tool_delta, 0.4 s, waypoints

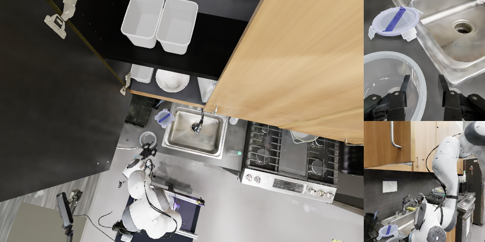R -234 1306 39, 48 57 67, 78 8 -62, 41. Camera 1379, 0 98 18, 100 0 0

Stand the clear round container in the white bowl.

R494495506499501500460
